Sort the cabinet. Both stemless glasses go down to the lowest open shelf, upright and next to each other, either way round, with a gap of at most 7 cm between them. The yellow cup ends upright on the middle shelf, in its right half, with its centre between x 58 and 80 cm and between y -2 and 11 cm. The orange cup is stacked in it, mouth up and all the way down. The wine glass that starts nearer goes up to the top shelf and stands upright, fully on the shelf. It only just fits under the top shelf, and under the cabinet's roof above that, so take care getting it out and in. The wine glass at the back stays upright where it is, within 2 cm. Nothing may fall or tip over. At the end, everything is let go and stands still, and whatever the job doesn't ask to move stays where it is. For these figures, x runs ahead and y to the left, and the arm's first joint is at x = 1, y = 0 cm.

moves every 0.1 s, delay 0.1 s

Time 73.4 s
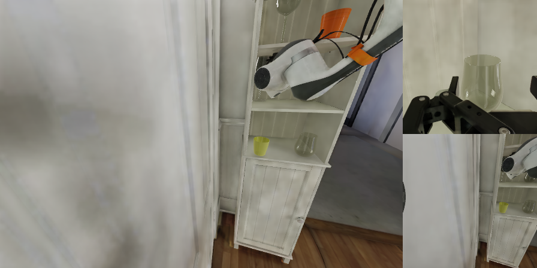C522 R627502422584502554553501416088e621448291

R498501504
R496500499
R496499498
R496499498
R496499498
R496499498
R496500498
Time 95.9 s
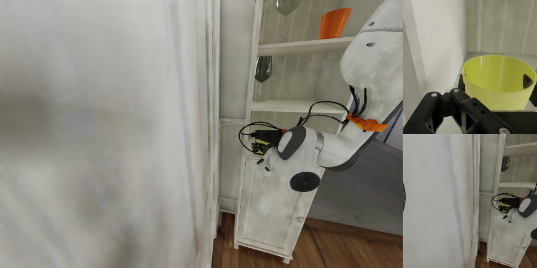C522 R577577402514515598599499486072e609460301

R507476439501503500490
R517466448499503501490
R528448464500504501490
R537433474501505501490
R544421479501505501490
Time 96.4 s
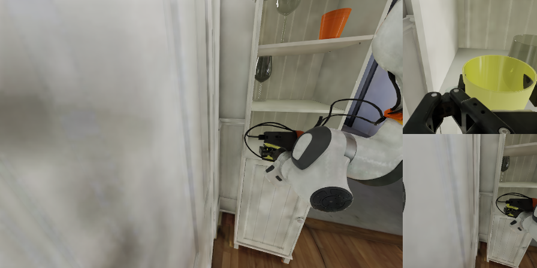C522 R580569383520516597598498480072e611451288

R549413481500506501490
R553409480500507501490
R555407479500507501490
R552410479501506500490
R550414479501506500490
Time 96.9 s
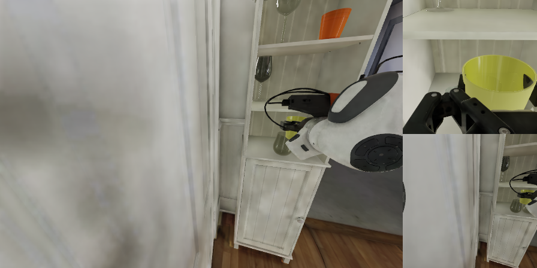C522 R596540378529517594596499470072e625436262

R542425490502504500490
R534434501502503500490
R530456524
R528475542500503501490
R526490559
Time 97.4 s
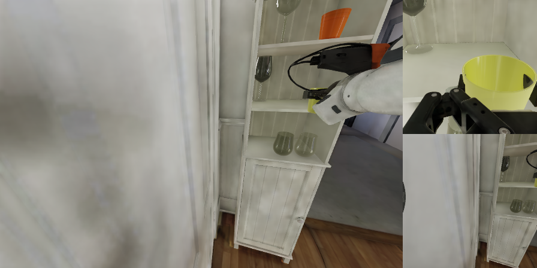C522 R610515377535515592594501465072e638434239

R524498572500501500490
R521503575
R519506573501500499490
R513512559502500499490
R507516546503500499490
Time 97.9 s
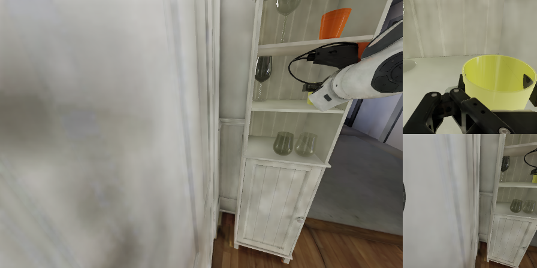C522 R622513395538515591592500461072e636433249

R501516529
R499512517503500499490
R499505511
R499501508502499500490
R498501507
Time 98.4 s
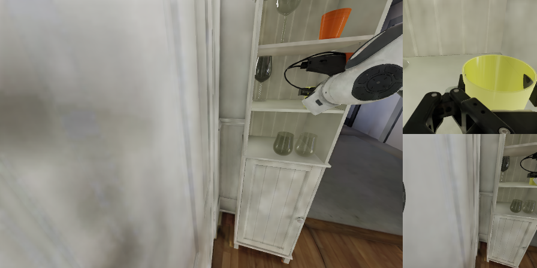C522 R623517401540515591592499460072e634434257

R498501507
R498501507
R498501507
R498501507
R498501507
R499501507
R500501506
R500502505
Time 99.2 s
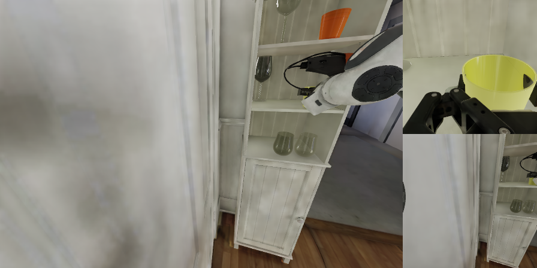C522 R623517402539514591592500461072e634434258

R500502503
R500502501
R500502499
R500502498
R500502498
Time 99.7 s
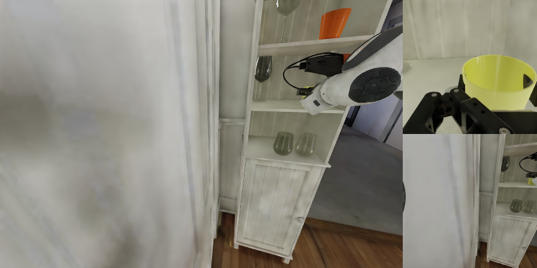C522 R623517403539513591592500461072e633434259

R500502498499500500516
R500502498499500500516
R500502498499500500516
R500501498500500500510
R501497498
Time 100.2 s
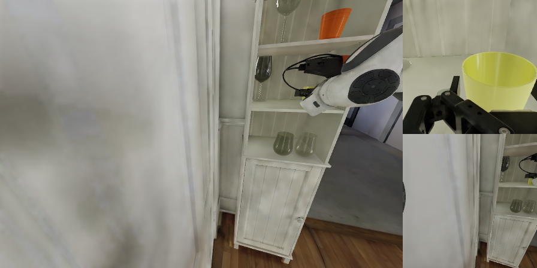C522 R623518403539514591592500461087e633434260

R501495498
R501494498
R501495498
R501495498
R501495498
R501496498
R501498498
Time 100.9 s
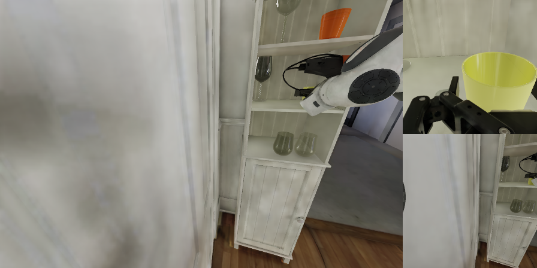C522 R623518403539514591592500461088e633434259

R499497488500501499500
R498496478500502498500
R493494465
R490494455
R485494444
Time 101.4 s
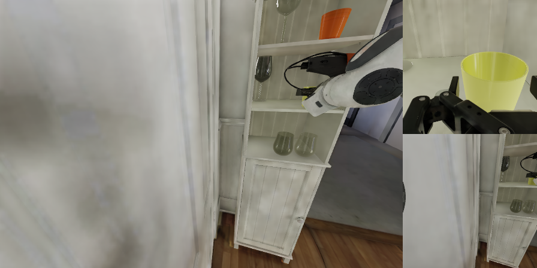C522 R621516398539513591592500461088e634434255

R481494436
R480491437498501499500
R480489441497500499500
R487474460497499500500
R493461477496499500500
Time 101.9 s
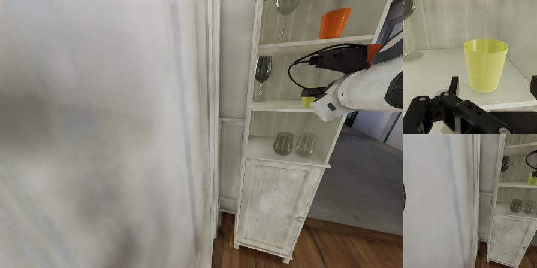C522 R613514379539513591592500461088e637434239

R497443490496499501500
R498431496496498501500
R497418499496497501500
R495411501496496501500
R494407501496496502500
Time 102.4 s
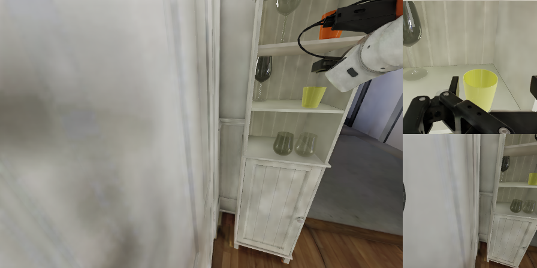C522 R613492375538513592592499462088e644437223

R493407502497495502500
R492416506497496501500
R493425510496497501500
R495442515496500500500
R496454520496502500500
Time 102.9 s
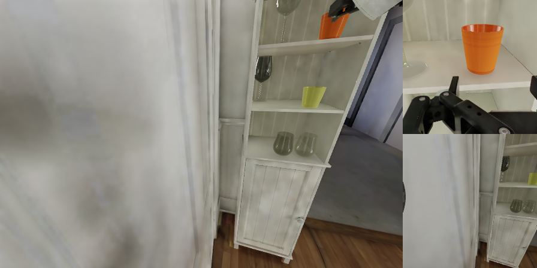C522 R613458374537512592593500463088e649442213

R498472525497503500500
R499485529498505501500
R498498524497503501500
R497504517496500501500
R497505512496499501500
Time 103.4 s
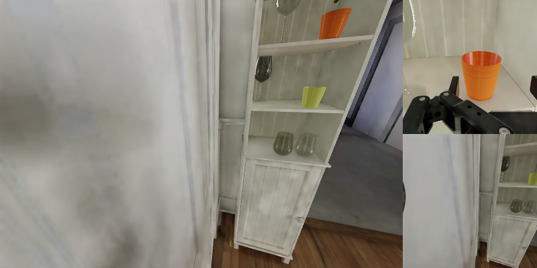C522 R614447377540511591592500460088e648440216

R498503509497499501500
R497502509497499502500
R497502509497499501500
R497502509497499501500
R497502509497499501500
R497502509497499501500
R495502508497499501500
R495501506
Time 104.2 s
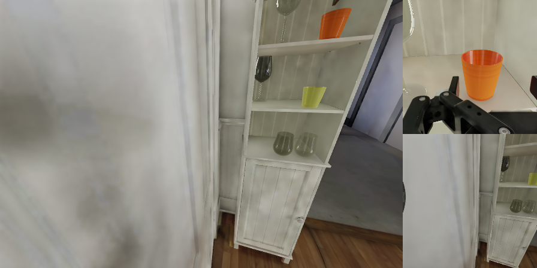C522 R614448379540512591592500460088e648440218

R495500503
R497500501
hold
R501500498
R501500498
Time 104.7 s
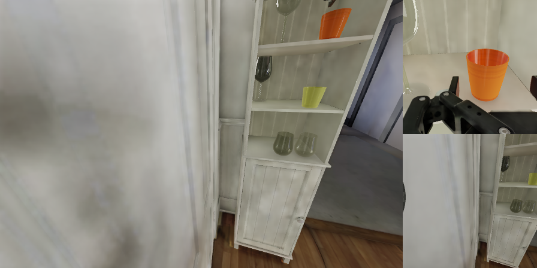C522 R613448381539514591592499461088e647439220

R501500498
R502500508501499501500
R503500518502498501500
R509503531
R513506541
R515507545
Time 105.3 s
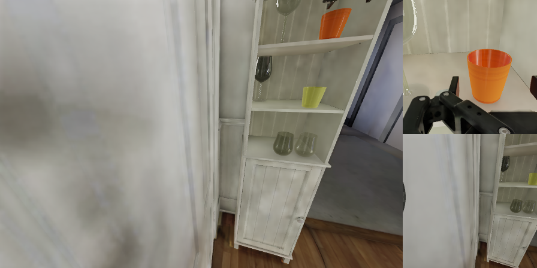C522 R615449384537515591593500462088e647438222

R515506545
R513502541
R511499538503500500500
R510497534503500500500
R509496531503500499500
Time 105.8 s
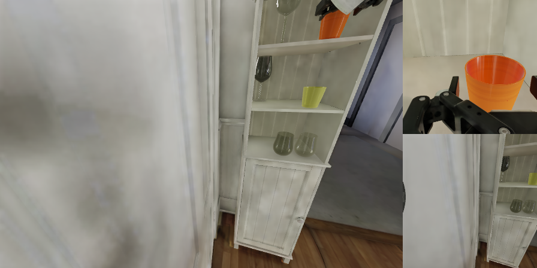C522 R620452397538516591592500462088e644435232

R507497523503500499500
R505498517503500500500
R504499507
R503499500503501500500
R503498498
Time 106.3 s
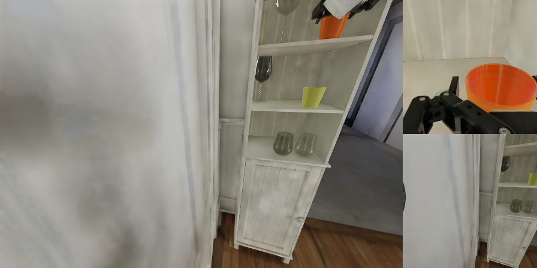C522 R623452403538516591592499461088e643434237

R503498498
R503498498
R503498498
R503498498503501500460
R503498498503501500460
R502500498502501499460
R501501498501500499460
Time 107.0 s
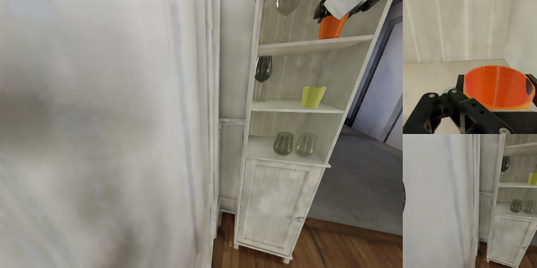C522 R623452403539514591592500461075e642434237

R501501498500500500460
R501501498500500500460
R501501498
R501501498
R501501498
R501501498
R500497499
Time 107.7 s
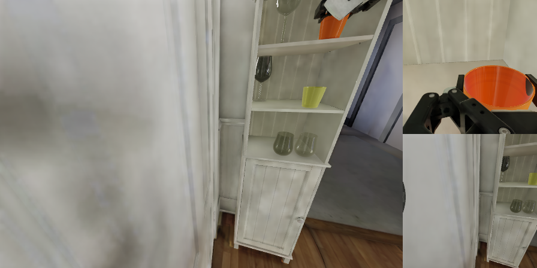C522 R623451403539514591592500461075e642434236

R499493501498500500490
R499490501
R499487502
R499489501
R499491501499500500490
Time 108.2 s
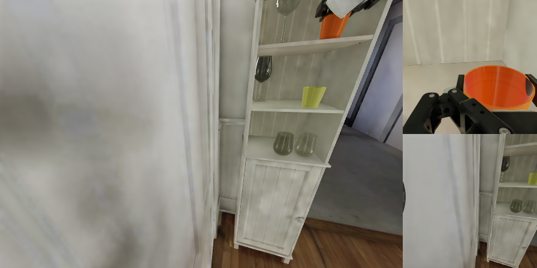C522 R624450402539513591592500461075e642434236

R499493502
R499495503
R499495503
R499495503
R499495503
R499496503
R498496503
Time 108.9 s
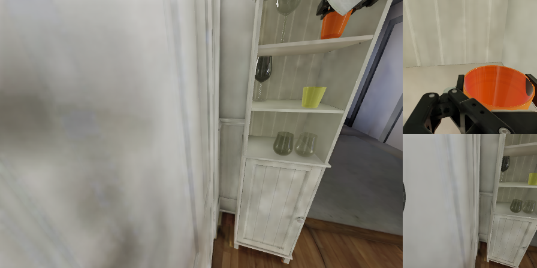C522 R624449402539513591592500461075e643434235

R498498503
R498500503
R498501503
R498502503
R498502503
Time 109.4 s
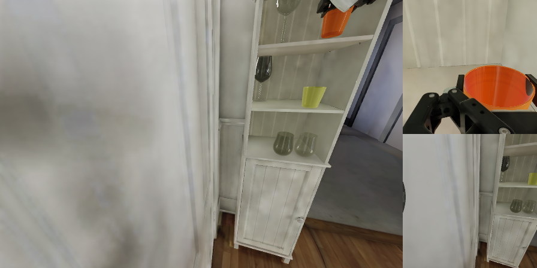C522 R624448402539514591592500461075e642434235

R498502502
R499501502
hold
hold
hold
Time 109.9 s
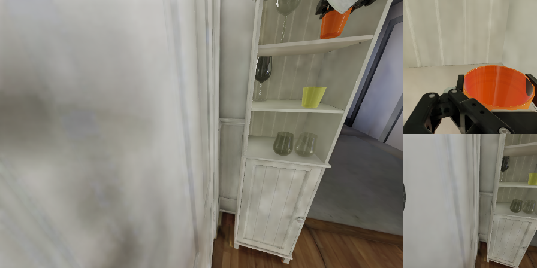C522 R623448403539514591592499461075e642434236

hold
R498502488500501500490
R497504476
R492503457499502500490
R488503440
R485501427
R484501420501502500490
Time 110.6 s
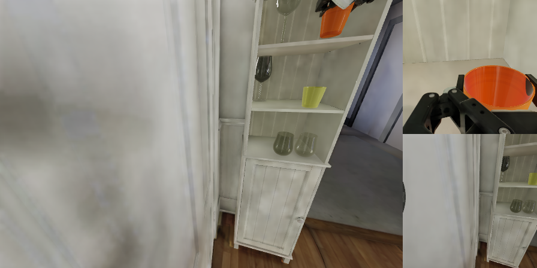C522 R618448396539516591592500461075e643435231

R489510426503502499490
R493519435505502497490
R500541459504502497490
R504559479503502498490
R507574492503502499490
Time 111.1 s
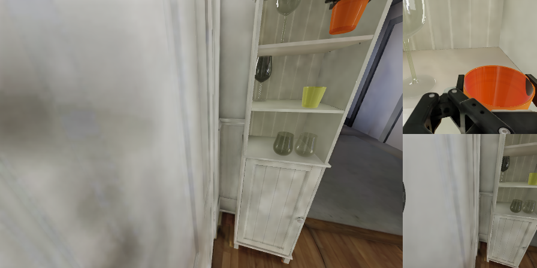C522 R609453376538514592592500462075e647440217

R508582497503502499490
R508578508502501500490
R507570518501500501490
R514549536
R519533550
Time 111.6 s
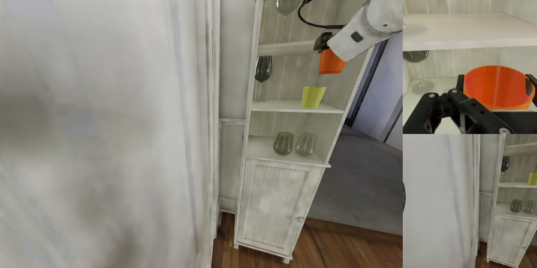C522 R610482378538516591592500462075e644438222

R524518560
R526508567501499500490
R524502565
R522500561
R515502544502498500490
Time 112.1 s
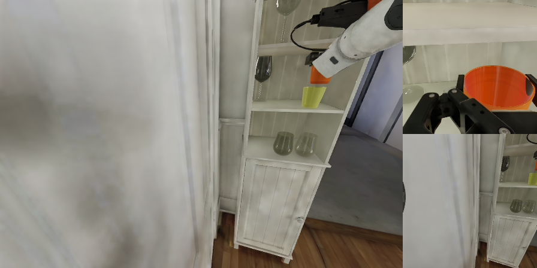C522 R620488398539516591592499461075e639434239

R510504530503499500490
R505504512
R503501500502500500490
R503498496
R503496496
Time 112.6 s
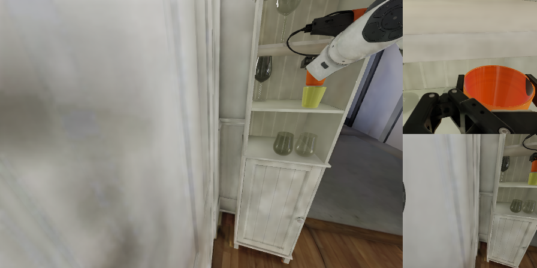C522 R623491405539516591592499460075e637433247

R503496496
R503496496
R504496496
R503496496
R503496496
R503496496
R503496495
R503498495
R502500496
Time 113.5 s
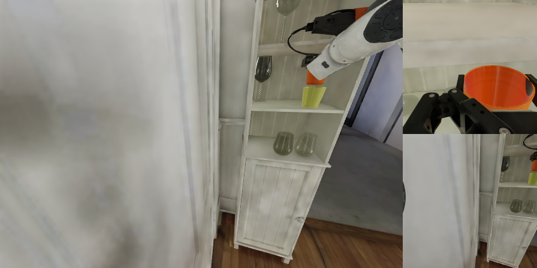C522 R623489405539514591592500460075e637433247

R501500497
hold
hold
hold
hold
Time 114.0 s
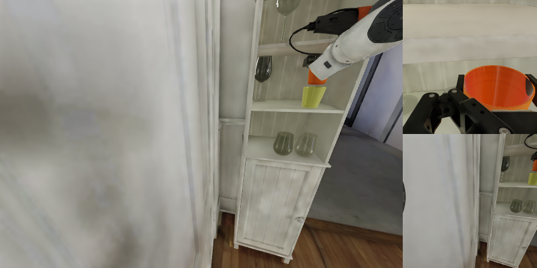C522 R623489403539514591592500460075e637433245

hold
R500506502501500499490
R499511502502500499490
R499521502
R498529503
R498535504
R497537505
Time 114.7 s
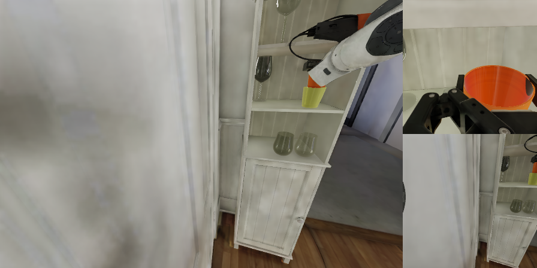C522 R624494403539511591592500460075e637433247

R497536506
R497535506
R497529506
R497524506
R497517506499499501490
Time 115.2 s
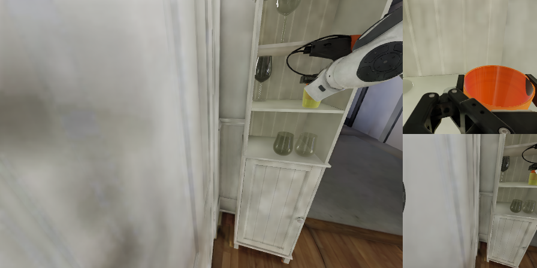C522 R624505403539512591592500460075e635434252

R497512505
R498508504
R499506502498500500490
R499505502
R499505502
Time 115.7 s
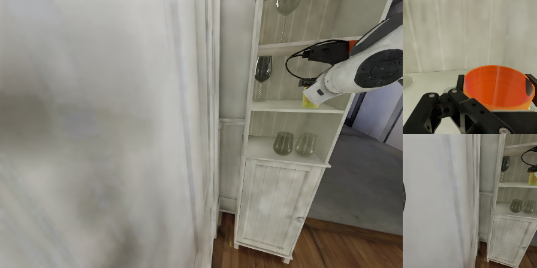C522 R624508403539512591592500461075e634434254

R499505502
R499505502
R499505502
R499505502
R499505502
R499504502
R499503502
R499503502
R499503502
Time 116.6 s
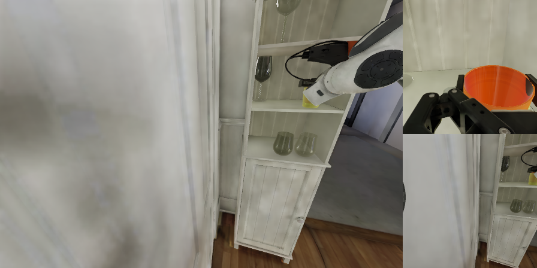C522 R624508403539512591592500461075e634434254

R500503502
R500503502
R499503501
R499502501
R499502500
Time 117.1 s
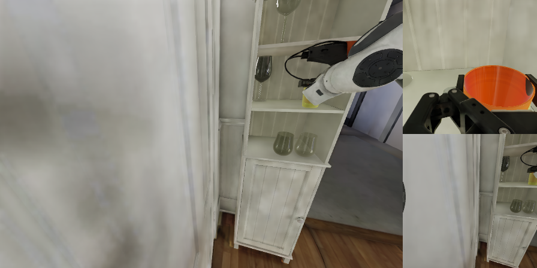C522 R624508404539513591592499461075e634434255

R500502500
R500502499
R500502499
R500502499
R499502499
R499502499
R499502499
R499502499
R500502499500500501514
R500502499500500501513
R500502499500500501513
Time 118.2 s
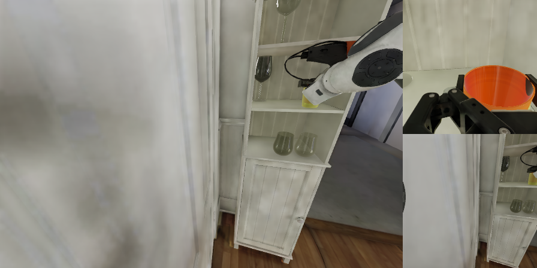C522 R624508404539513591592499461078e634434255

R500501499500500501507
R501495500
R502491500
R502490500
R502490500
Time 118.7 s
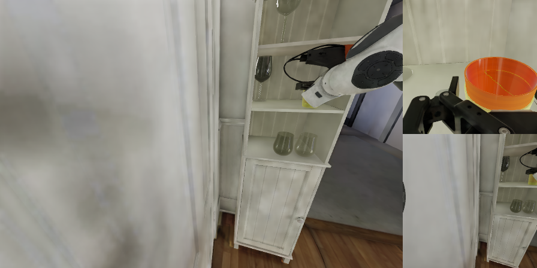C522 R623511404539516591592500461088e634434256

R501490499
R501492499
R501495498
R500495487501501498500
R499495475501502497500
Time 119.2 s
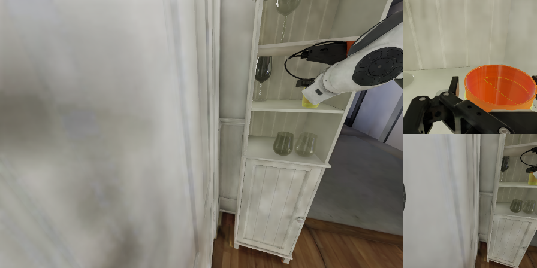C522 R623509404539514591592501461088e635434254

R492494456500502497500
R485492441500501497500
R480489429
R479488422
R480488423500500497500
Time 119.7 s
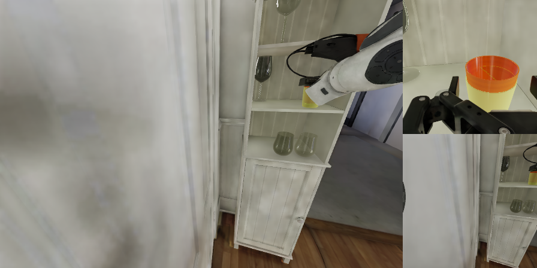C522 R617507391540514591591501460088e637434244

R482489426500500497500
R488491442500500497500
R493494457500500496500
R497498479499500497500
R499502495499500498500
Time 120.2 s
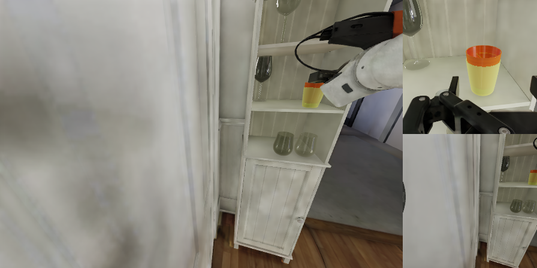C522 R609503370539513591592502461088e642436226

R500503502
R499504503
R499504503
R499504503
R499504503
R499504503
R499504503
R499502503
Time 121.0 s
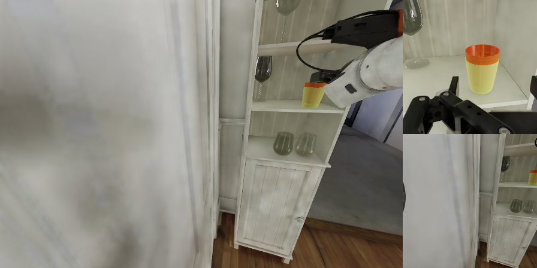C522 R609504369539514591592502461088e643437224

R500500503
R500498502
R500497502
R499498501
hold
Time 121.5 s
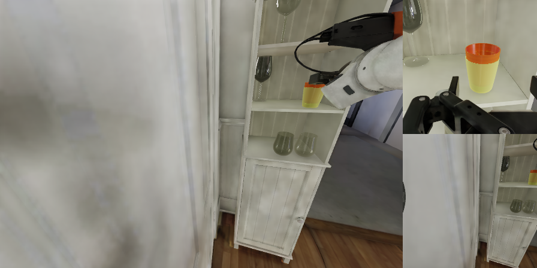C522 R609504369539514591592500461088e642437225

hold
hold
hold
hold
hold
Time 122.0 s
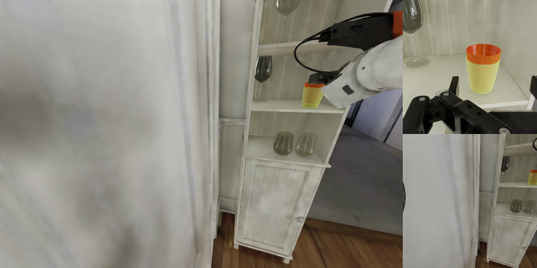C522 R609504369539514591592500461088e642436225

hold
hold
hold
hold
hold
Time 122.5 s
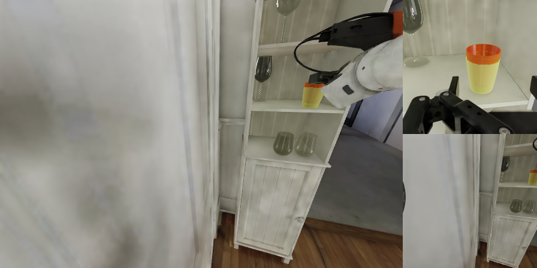C522 R609504369539514591592500461088e642436225

hold
hold
hold
hold
hold
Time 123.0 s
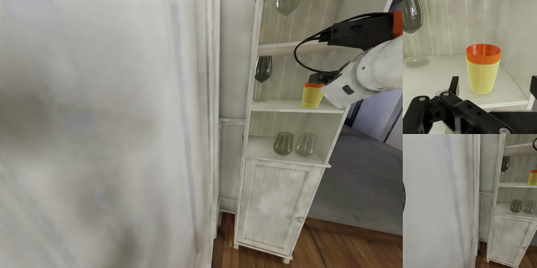C522 R609504369539514591592500461088e642436225

done
